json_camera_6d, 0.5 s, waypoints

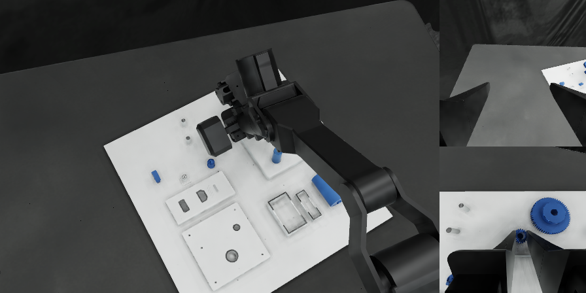R 34 -55 837, -28 -8 96, 86 -46 21, 13. L -323 101 475, -19 -40 90, 97 -23 10, 86. Camera 759, -1 -44 -90
{"right": {"position": [0.034, -0.055, 0.837], "rotation": [-0.420, -0.886, -0.196, 0.864, -0.457, 0.212], "gripper": 0.013}, "left": {"position": [-0.323, 0.101, 0.475], "rotation": [-0.169, -0.888, -0.428, 0.968, -0.231, 0.098], "gripper": 0.086}}

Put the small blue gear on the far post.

{"right": {"position": [0.030, -0.060, 0.825], "rotation": [-0.421, -0.886, -0.195, 0.864, -0.457, 0.212], "gripper": 0.009}, "left": {"position": [-0.323, 0.101, 0.475], "rotation": [-0.169, -0.888, -0.428, 0.968, -0.231, 0.098], "gripper": 0.086}}
